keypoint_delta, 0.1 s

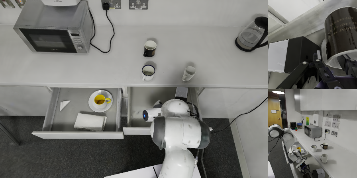R 335 1209 432, 77 56 30, -6 53 -85, 37. Camera 1073, 0 89 45, 100 0 0

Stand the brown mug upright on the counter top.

R503505502495523469499484532
